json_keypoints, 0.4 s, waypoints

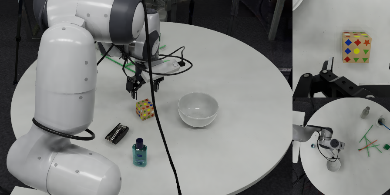R 567 -60 100, 0 0 -100, -68 73 0, 88. Camera -400 -254 910, 75 15 -64, 19 -98 0
{"arm": {"points": [566.5, -60.0, 219.9, 603.1, -99.6, 100.0, 530.0, -20.7, 99.9]}}

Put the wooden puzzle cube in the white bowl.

{"arm": {"points": [566.9, -60.1, 163.0, 602.2, -100.6, 43.0, 530.7, -20.2, 43.1]}}
